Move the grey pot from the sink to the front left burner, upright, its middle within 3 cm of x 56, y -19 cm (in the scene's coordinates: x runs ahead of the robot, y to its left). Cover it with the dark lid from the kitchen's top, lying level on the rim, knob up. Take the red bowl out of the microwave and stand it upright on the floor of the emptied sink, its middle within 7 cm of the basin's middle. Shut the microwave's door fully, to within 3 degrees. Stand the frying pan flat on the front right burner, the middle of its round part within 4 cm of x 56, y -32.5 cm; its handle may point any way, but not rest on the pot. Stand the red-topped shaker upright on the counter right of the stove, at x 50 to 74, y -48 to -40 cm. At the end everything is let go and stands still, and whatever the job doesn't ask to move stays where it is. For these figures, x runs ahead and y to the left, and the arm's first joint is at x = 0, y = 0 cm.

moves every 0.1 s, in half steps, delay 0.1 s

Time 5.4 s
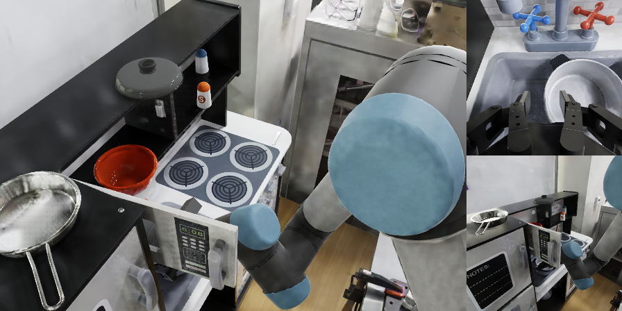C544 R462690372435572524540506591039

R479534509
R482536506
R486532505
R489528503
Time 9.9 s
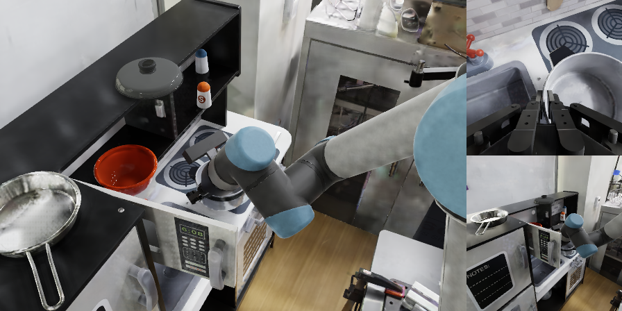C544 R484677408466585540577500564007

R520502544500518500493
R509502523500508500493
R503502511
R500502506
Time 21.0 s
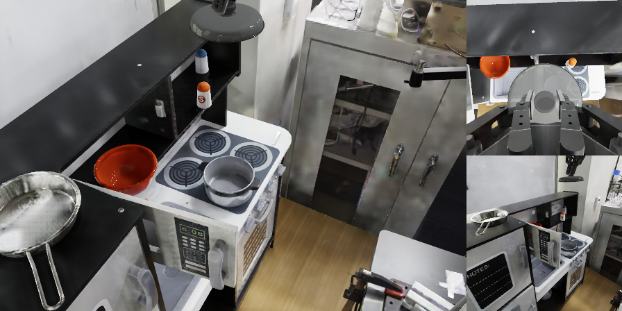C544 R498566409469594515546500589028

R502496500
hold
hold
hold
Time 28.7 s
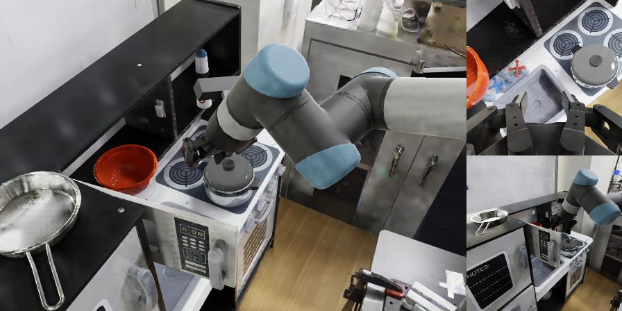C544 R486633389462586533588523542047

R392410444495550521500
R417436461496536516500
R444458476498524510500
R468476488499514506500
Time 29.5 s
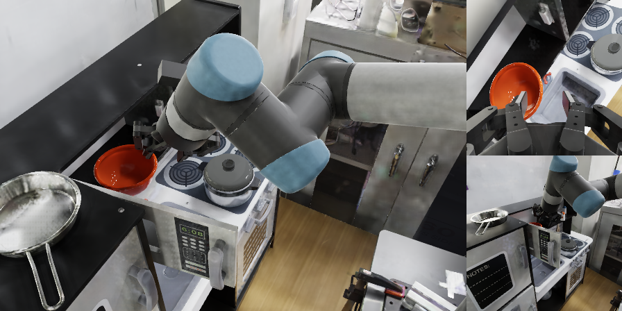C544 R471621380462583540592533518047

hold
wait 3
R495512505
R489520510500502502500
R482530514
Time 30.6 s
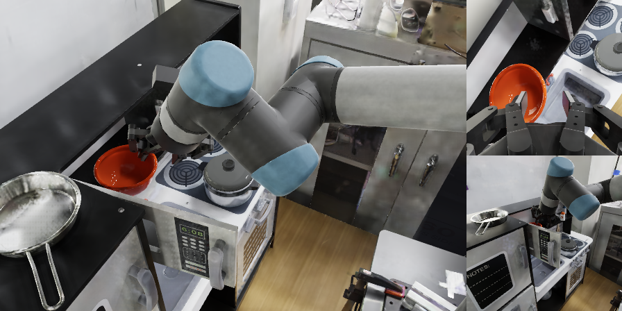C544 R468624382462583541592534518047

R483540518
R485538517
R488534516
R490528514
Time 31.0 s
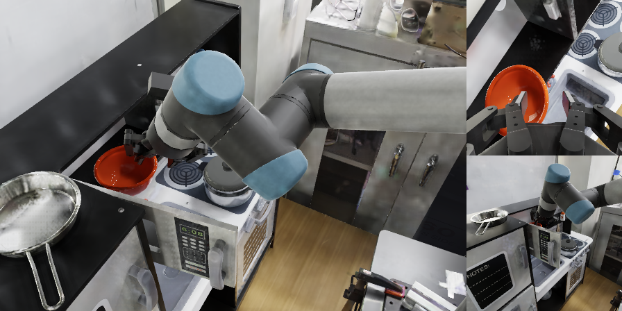C544 R466628384462583541592534518047

R495520511498500500460
R498514508498500500460
R501510504498500500460
R501506504
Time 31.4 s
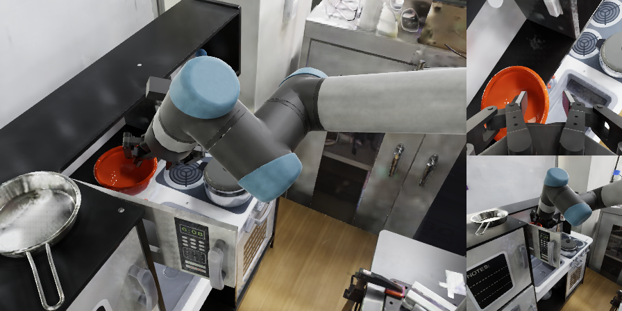C544 R465630385462583540592534518042

R501506502500502500462
R501504502500502500476
R501504502500502500491
R502502500500500500493
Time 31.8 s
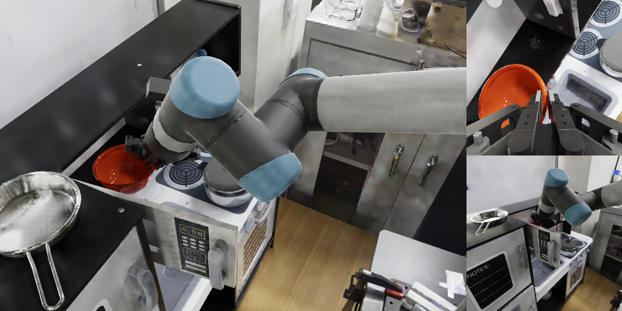C544 R465631385462583540592534518008

R502502500500500500493
R502502500500500500493
hold
hold
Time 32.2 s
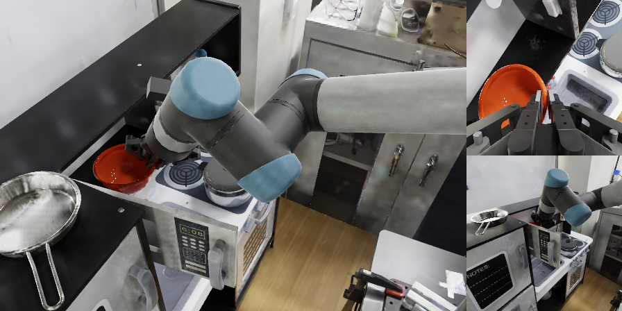C544 R465631385461583540592535517008

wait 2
R525476490
R548452481
R584428467
R611408458
R632396450
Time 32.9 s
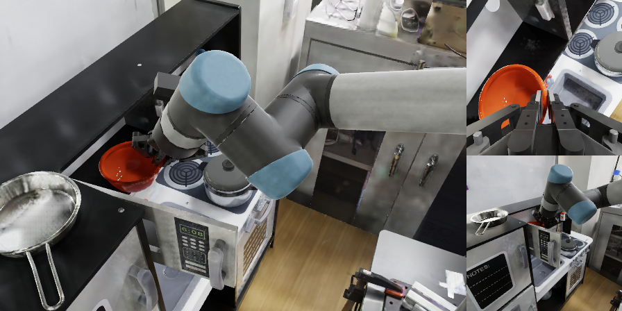C544 R470627384462583540592534517008

R607416459
R614414456
R607422459
R607422459
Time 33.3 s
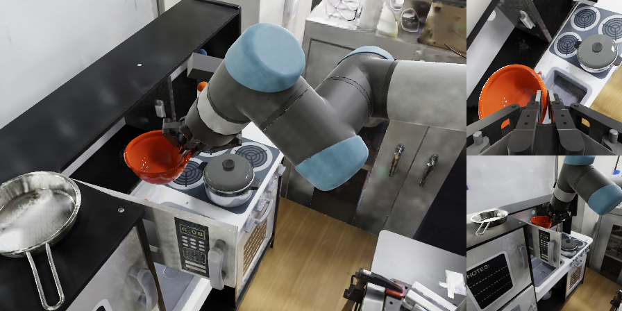C544 R484616379462583540592534517008

R582440469
R557456477
R532472485
R516484492
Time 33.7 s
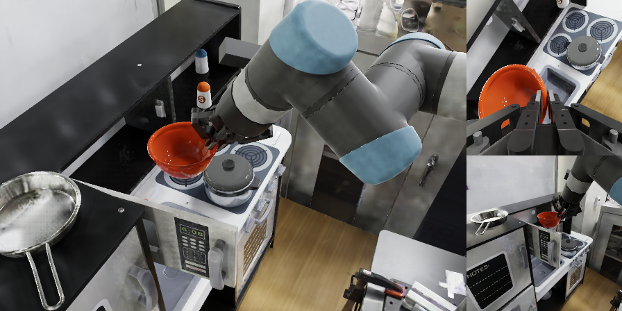C544 R494609375462583540592534517008

R508490494
R505492495
R503494497
R500496498
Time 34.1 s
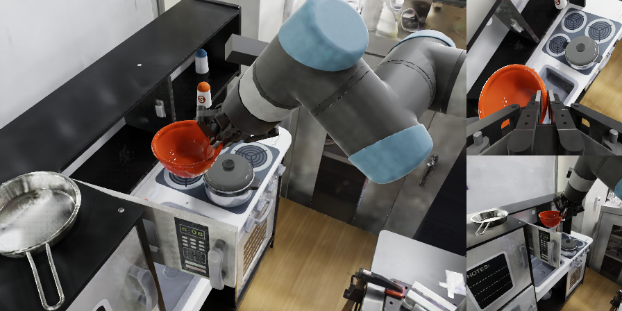C544 R496608374462583540592534517008

hold
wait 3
R495508503500498500493
R484526508499490498493
R468558515497480495493
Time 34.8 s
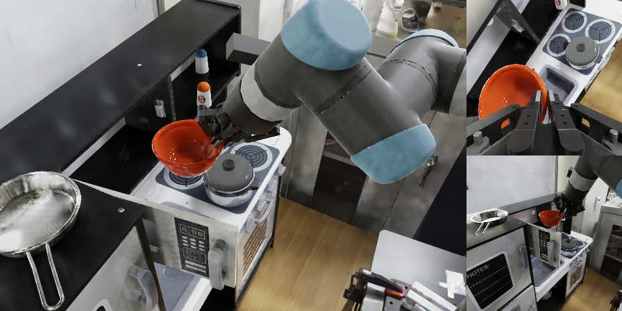C544 R496608374461583540592534518008

R451594523496468491493
R437632530495456488493
R430666532495444488493
R428694534494434490493
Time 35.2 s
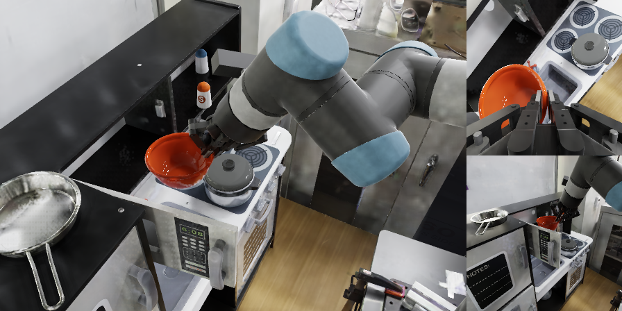C544 R492615376460584536591532526008

R431712530494426492493
R438722524495422497493
R449722516496422501493
R461716507497422505493
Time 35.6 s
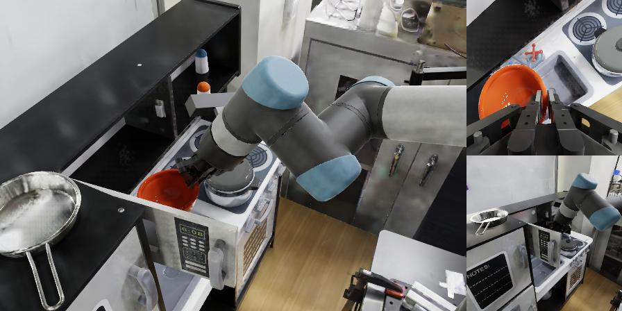C544 R482641380455587520580530552008

R473702500498426508493
R483680492500434510493
R493654488501442513493
R497624487501454513493
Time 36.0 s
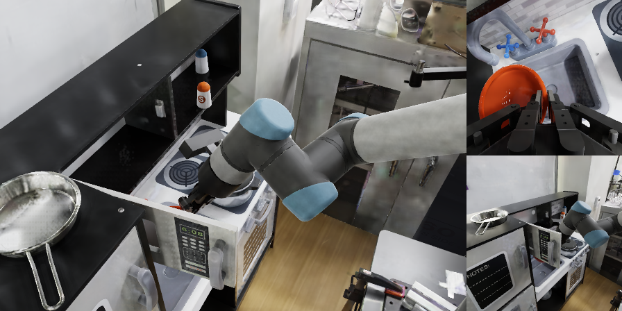C544 R477665381449586504559532574008

R501590488501466511493
R502560492500478506493
R501536494501488504493
R503520497500494502493
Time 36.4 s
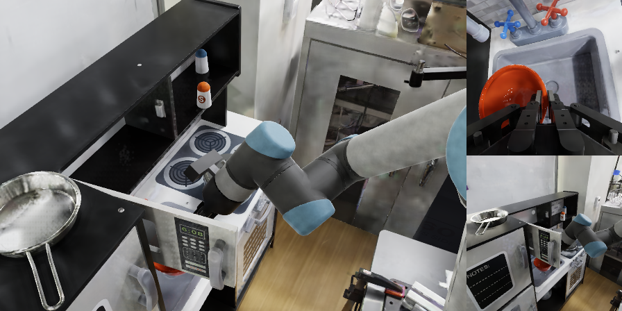C544 R477677379445583496545534583008

R502512499
R502506499
R502506500
R500504500
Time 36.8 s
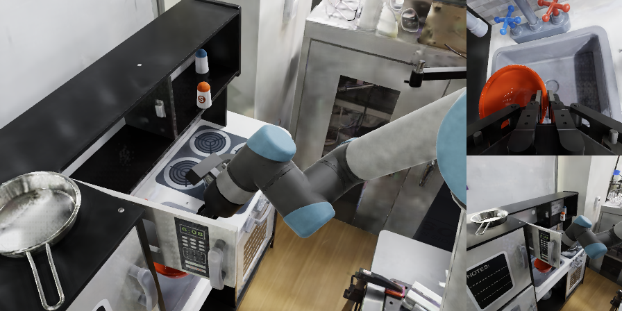C544 R477678379444583495543534583008

hold
hold
hold
hold
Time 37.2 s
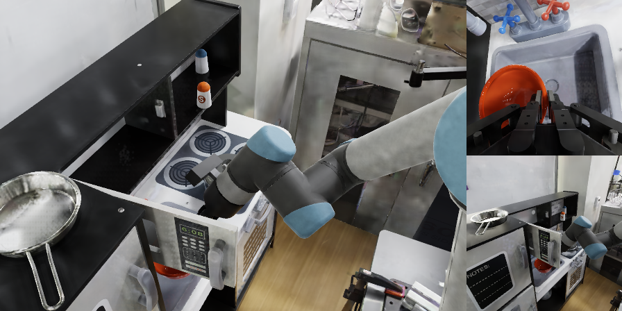C544 R477679379444583494543535583008

hold
R491506504
R484514508
R474522512
R470526513
R470526513
R468528513
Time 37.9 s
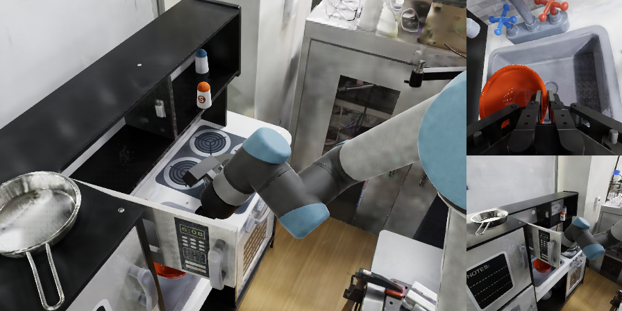C544 R475681380445583494543535583008

R470530511
R468534511
R468536511
R468536511
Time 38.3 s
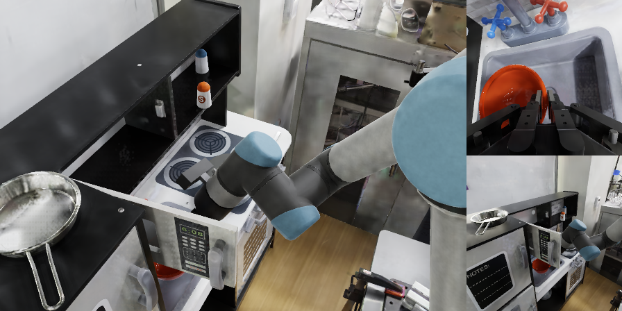C544 R472685382445583494543535583008

R468536513
R473532510
R478534507
R484538506
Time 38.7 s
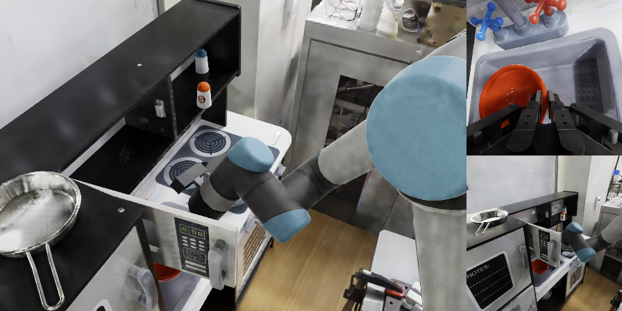C544 R469690383445583494543535583008

R487542503
R489544503
R491538502
R494534500
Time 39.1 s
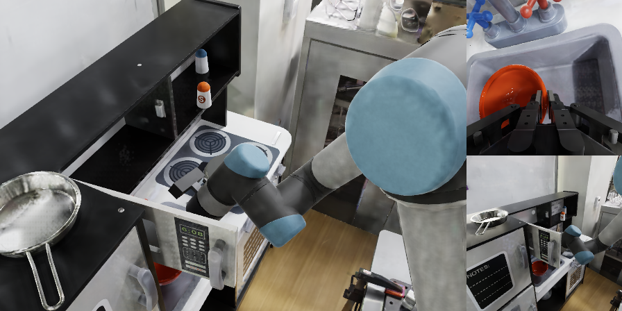C544 R467695384445583494543535583008

R494532500
R496526499
R496522499
R496516499500498500527
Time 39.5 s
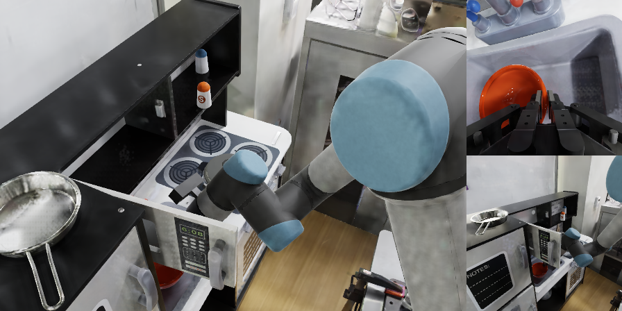C544 R467699384445583494543535583008

R496510499500498500527
R496504499500498500527
R496502499502498500527
R498500500502498500522
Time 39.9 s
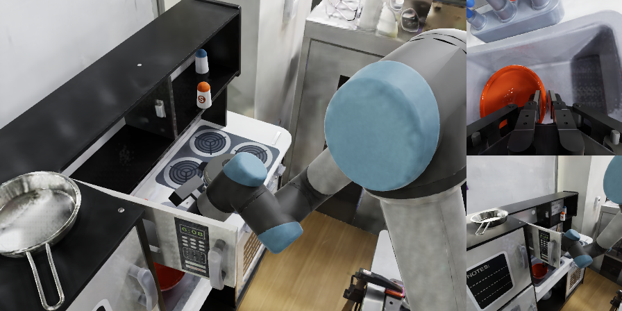C544 R467700384445583494543535583019

R499500498502500500507
hold
hold
hold
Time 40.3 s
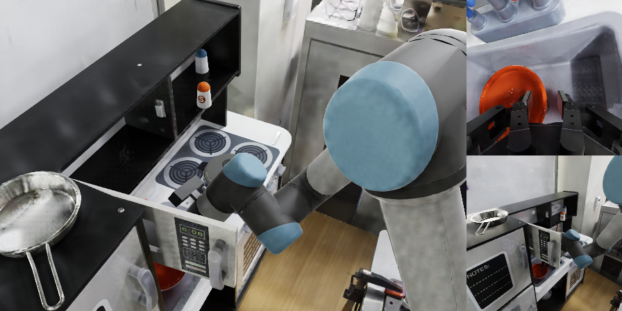C544 R466700384444583495543534584034

hold
hold
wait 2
R520472503501506496500
R538442505503512495500
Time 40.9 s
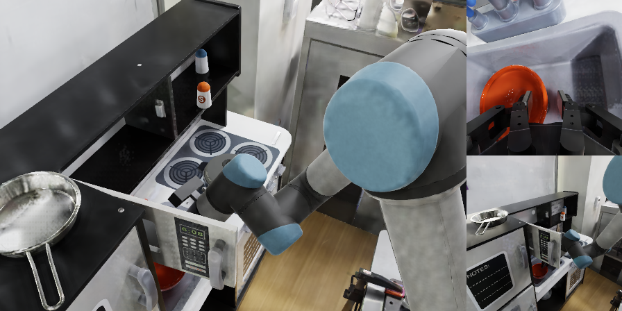C544 R466700384444583495543534584034

R561402503506520493500
R576372502508526492500
R585352496508530492500
R589340491511532490500
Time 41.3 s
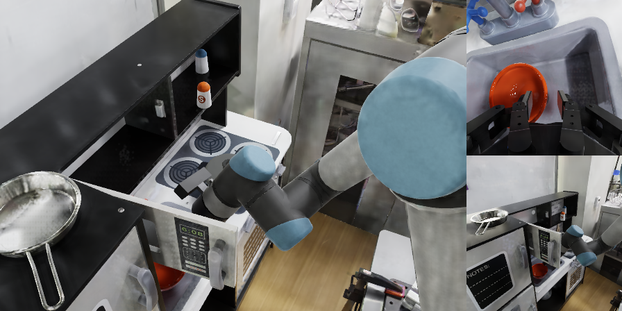C544 R472691384447585500550531581034

R570374493508524494500
R565370485508526492500
R563364480508526492500
R561350470510530492493
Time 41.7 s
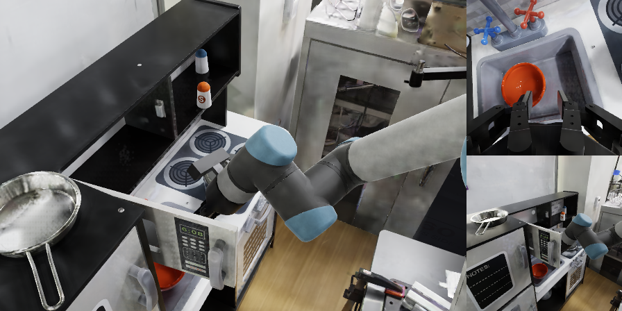C544 R481674383450586509560526576034

R557336461511532490493
R544370465508526494486
R537364460510526492486
R530358454510526492490
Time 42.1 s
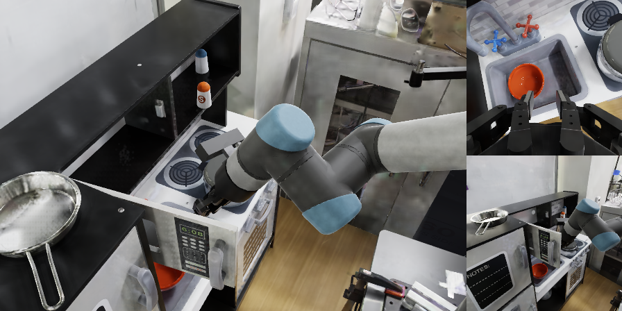C544 R488657379455588518569521569029

R526344445510528492486
R524330438510530492489
R516364450510524494485
R516360444510526494485
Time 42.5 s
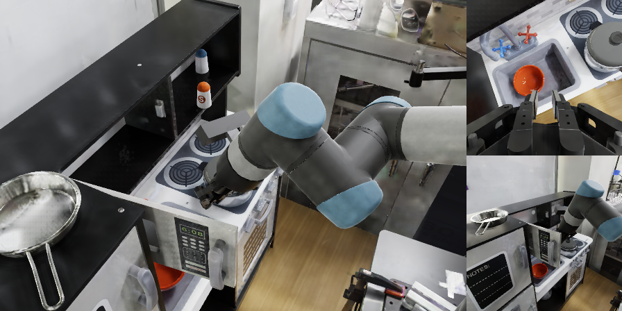C544 R491641373461589526578516561018

R513358439510526494489
R509348424510530492488
R502342410511532490493
R500374426510524494495
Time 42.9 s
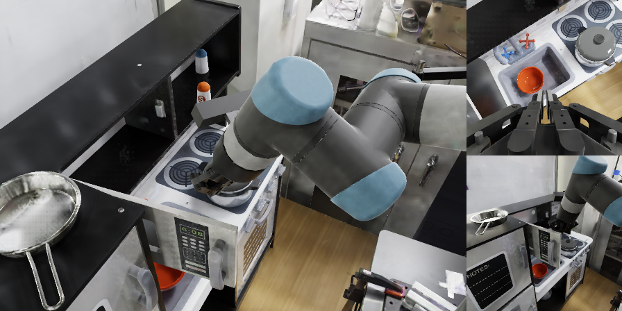C544 R493625365468589533584511552005

R493380414510526494495
R485386402510526494500
R475384385510528492500
R468382371511530490500
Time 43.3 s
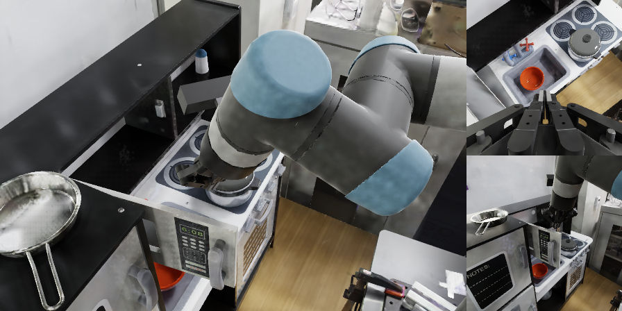C544 R492610355475588540590507543001

R474408397510524494500
R475416401508522494499
R476424407508520494499
R480442429505516495499
